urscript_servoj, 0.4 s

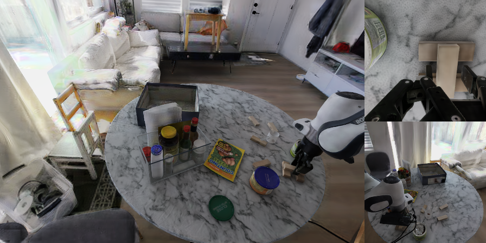R joints -40 16 11 -145 -6 162 -53, 406 -209 31, 0 0 -100, -49 87 0, 45. Camera 370 452 604, 59 -51 -63, -62 -78 6
servoj([-0.6894, 0.2865, 0.1962, -2.5271, -0.0964, 2.8243, -0.9330])
rq_move(124)

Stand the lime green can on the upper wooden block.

servoj([-0.7072, 0.2268, 0.2173, -2.5348, -0.0640, 2.7734, -0.9590])
rq_move(123)
